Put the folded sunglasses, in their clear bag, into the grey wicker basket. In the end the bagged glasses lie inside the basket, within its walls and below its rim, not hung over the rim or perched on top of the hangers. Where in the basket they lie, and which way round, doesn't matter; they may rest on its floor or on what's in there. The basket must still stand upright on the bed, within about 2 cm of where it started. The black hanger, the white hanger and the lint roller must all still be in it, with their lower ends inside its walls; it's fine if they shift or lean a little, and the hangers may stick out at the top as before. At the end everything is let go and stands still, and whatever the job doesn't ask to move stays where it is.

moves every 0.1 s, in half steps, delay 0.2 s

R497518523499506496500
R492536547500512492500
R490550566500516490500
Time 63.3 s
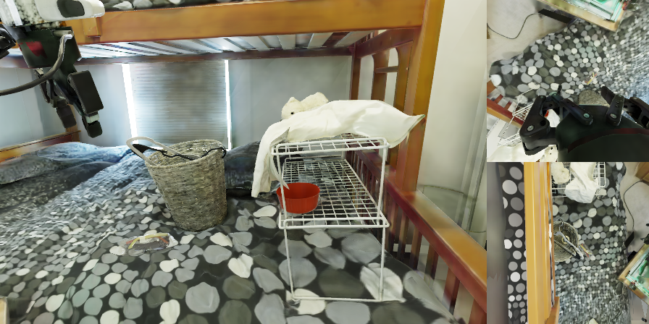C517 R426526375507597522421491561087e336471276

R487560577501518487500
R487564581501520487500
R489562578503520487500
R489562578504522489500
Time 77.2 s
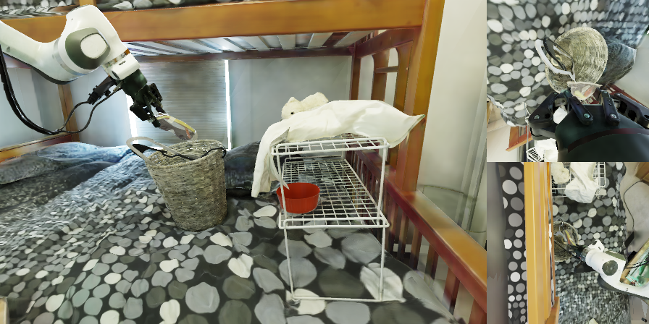C517 R431535481538585536518455587051e352463354

R493532606513512532490
R495544606512514534490
R499550595509512531490
R503564587508512535490
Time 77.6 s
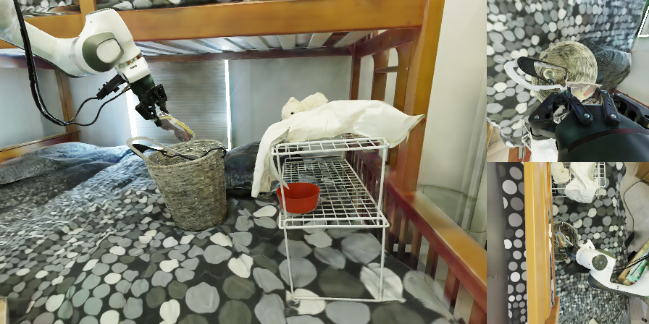C517 R429537496524588541531453583051e359468364

R503574585507514539490
R503560569507510533490
R510568563506510534490
R507574560506510538490
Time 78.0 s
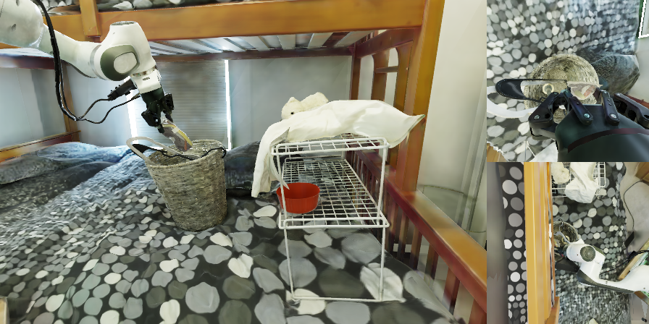C517 R429545504512590542543457580051e364474372

R506564552506508534490
R511572547504508534490
R512580542504508536490
R511578539504508534490
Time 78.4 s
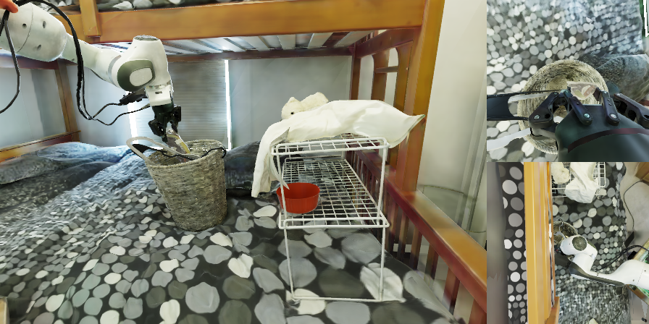C517 R430555510499591542554465577051e371481379

R514586534503508532490
R515592531501508531490
R512584528500508527490
R514586527497508525490
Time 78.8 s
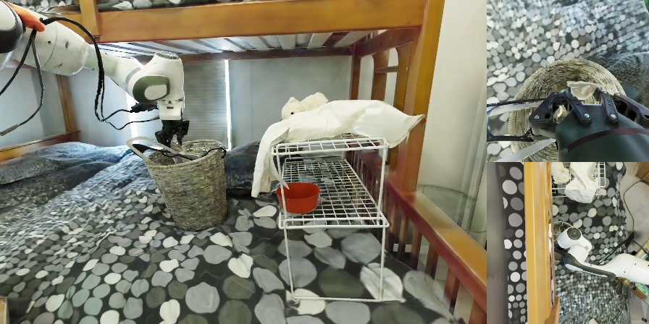C517 R432567512486590541562476574051e378488385

R514590526497508523490
R516586525495510522490
R518582525494510518490
R514558524497510513490
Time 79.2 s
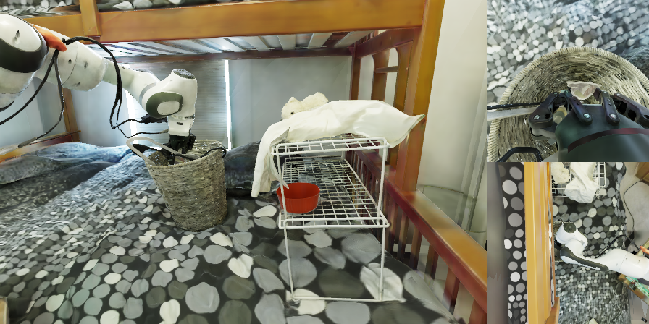C517 R434579512477589538566486574051e384496389

R512548524498508511490
R508540525500508510490
R507536523500508510490
R507528521500508510490
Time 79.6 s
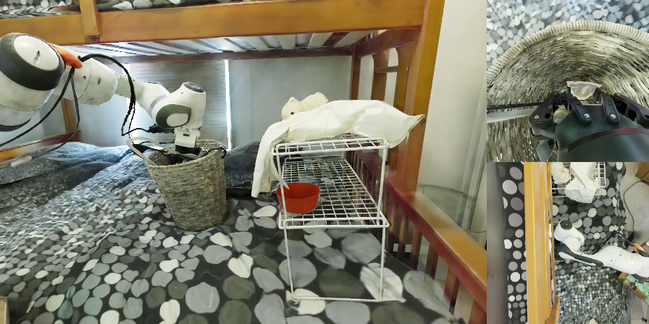C517 R436589512473590535568492573051e388505391

R506526519500508508490
R506522519502508508490
R504522520502508508490
R504522520502508508490
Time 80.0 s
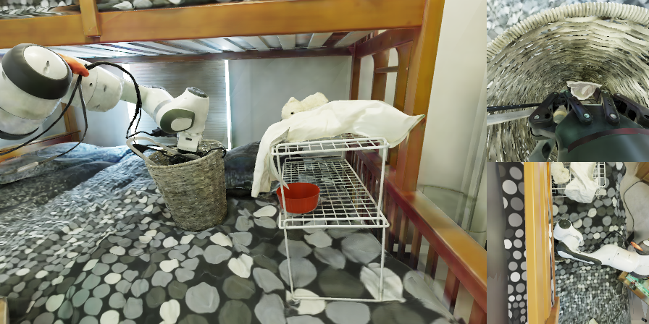C517 R437593512472590533569495572051e391508392

R504524518502508510490
R506522517502508510490
R504516518502506508490
R502510518504506507490
